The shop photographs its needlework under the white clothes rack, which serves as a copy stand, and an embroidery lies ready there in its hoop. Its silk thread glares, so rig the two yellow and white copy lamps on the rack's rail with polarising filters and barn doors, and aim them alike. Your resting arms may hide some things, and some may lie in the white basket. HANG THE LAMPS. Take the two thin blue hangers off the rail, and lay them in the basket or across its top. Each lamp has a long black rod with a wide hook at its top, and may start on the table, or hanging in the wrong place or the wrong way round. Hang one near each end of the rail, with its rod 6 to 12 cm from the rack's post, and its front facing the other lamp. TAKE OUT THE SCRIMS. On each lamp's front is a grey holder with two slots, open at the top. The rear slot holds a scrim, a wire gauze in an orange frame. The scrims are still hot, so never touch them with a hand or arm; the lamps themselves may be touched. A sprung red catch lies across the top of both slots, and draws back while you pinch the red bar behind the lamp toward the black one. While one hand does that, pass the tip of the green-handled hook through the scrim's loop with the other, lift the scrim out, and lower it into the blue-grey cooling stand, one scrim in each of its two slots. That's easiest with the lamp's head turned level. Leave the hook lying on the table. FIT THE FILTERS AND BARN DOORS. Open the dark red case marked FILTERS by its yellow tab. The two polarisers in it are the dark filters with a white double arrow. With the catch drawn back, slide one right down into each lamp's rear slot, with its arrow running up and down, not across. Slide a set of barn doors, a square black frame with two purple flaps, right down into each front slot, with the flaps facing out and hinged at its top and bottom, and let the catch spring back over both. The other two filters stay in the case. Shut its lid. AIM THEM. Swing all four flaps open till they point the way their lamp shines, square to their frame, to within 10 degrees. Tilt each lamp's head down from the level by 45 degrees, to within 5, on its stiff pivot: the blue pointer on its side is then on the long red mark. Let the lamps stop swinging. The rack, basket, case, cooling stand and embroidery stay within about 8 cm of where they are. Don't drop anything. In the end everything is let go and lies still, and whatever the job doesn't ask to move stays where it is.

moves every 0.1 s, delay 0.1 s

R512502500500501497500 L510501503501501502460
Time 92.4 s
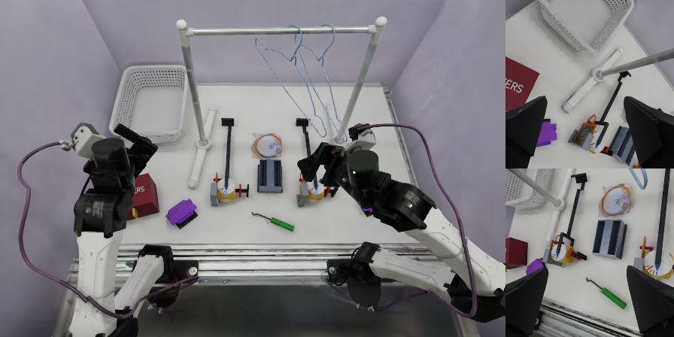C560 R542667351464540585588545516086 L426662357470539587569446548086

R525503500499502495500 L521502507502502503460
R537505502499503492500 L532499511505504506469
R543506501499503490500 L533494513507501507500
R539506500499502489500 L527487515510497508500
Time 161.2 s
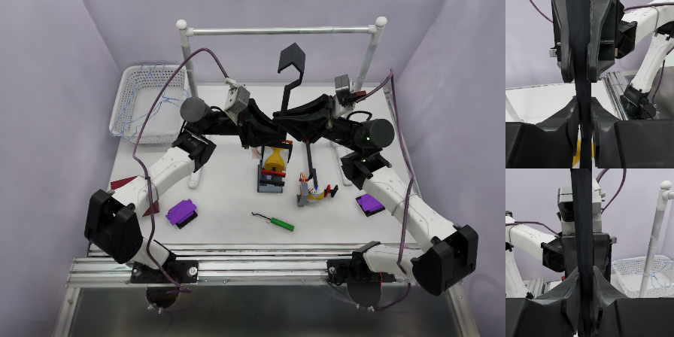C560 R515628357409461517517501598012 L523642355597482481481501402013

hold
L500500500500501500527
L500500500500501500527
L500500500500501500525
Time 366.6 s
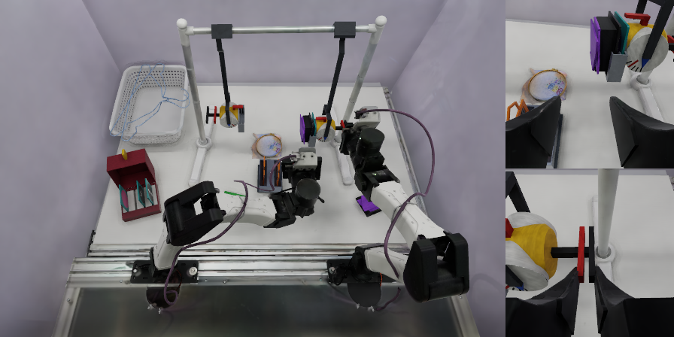C560 R578692394502527596600498499017 L538692374508498600599491492055

L495489518505497507500
L498492516503498505500
L500494513502499503500
L502496513
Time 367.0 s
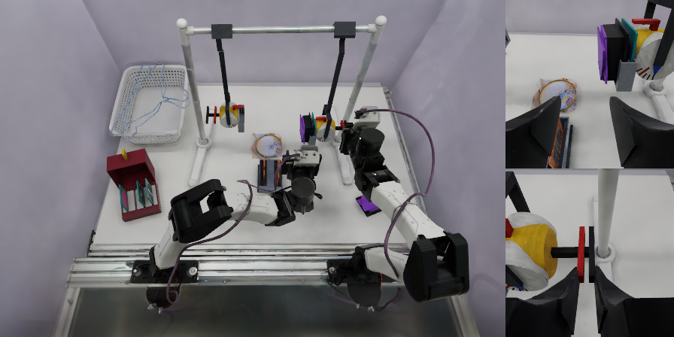C560 R578692394502527596600498499017 L537692377504495600600496496055

L503498513
L503498512
L504496510
L505493508
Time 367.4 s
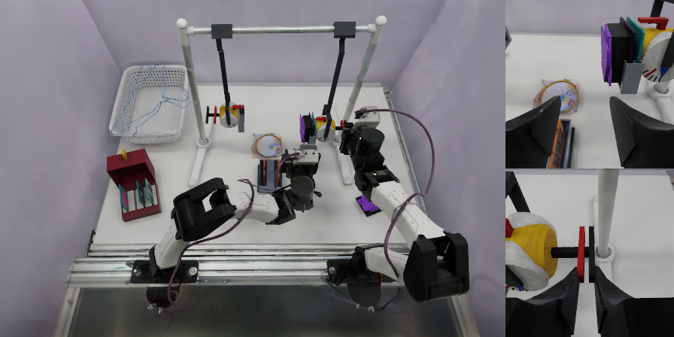C560 R578692394502527596600498499017 L536693379503495600600497497055

L505492507
L505492506
L505493506
L505493506
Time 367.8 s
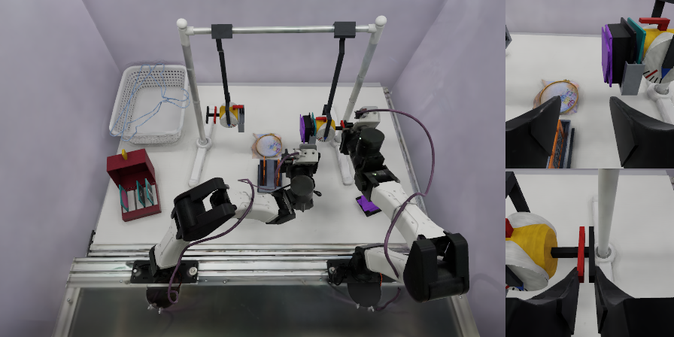C560 R578692394501527596600498499017 L536693379503494600600496497055

L505494506
L503497504
L502501502499501503500
L501504500498501503500
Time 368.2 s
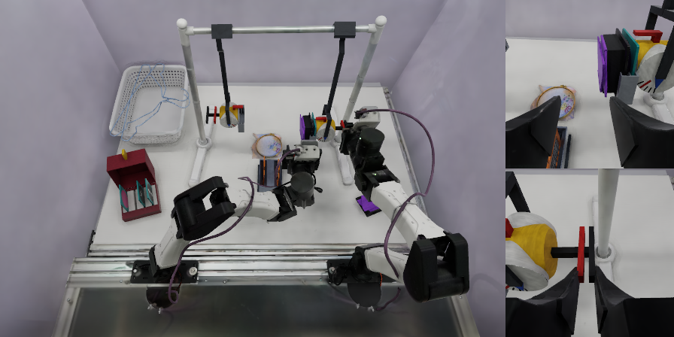C560 R578692394501527596600498499017 L537691381504493600600496496055

L500504499
hold
hold
L499497500
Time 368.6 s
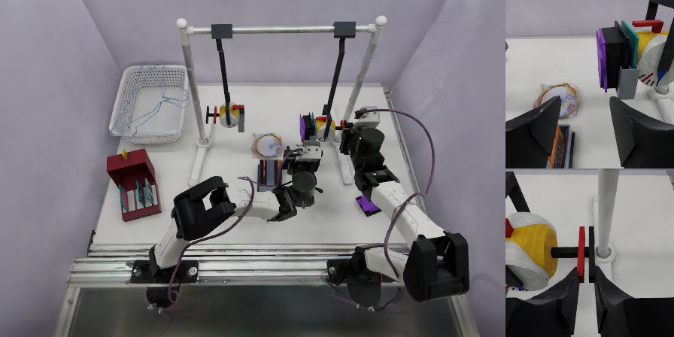C560 R578692394501527596600498499017 L538692381505495600600501495055

L499497500500499497500
L499496500501499497500
L499496500
L499496500
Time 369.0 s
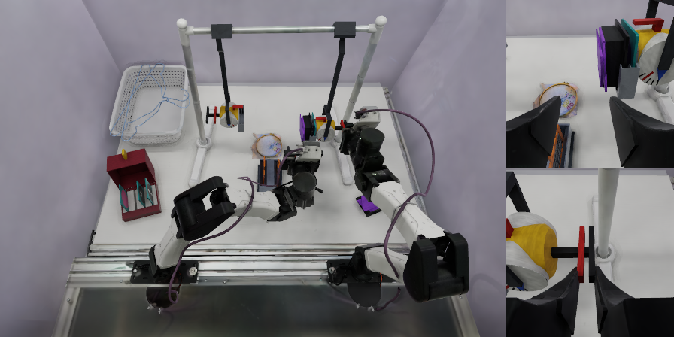C560 R578692394501527596600498499017 L538693381505495600600500495055

L500495506
L501495513502498498500
L497496517502498498500
L492500518502499498500
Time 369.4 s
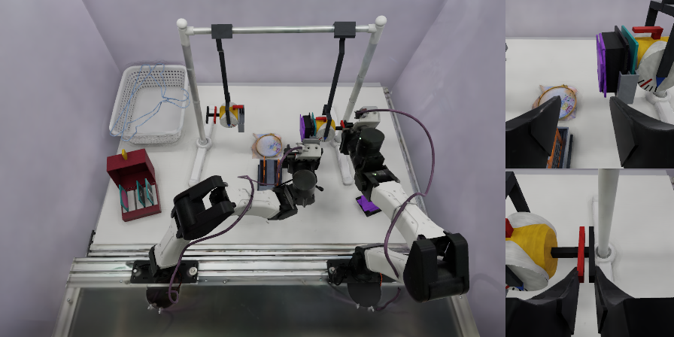C560 R578692394501527596600498499017 L537690383503494600600496497055

L485506512
L481507506
L476506502499501504500
L470503502498500506500
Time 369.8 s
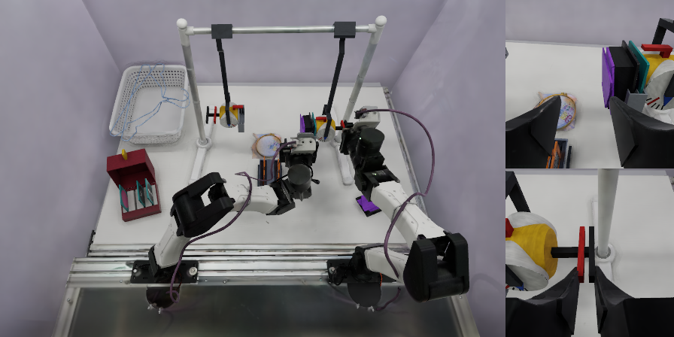C560 R578692394502527596600498499017 L535690386504492600600494495055

L474501503498499506500
L479491502499500504500
L484483499
L487480500499502502500
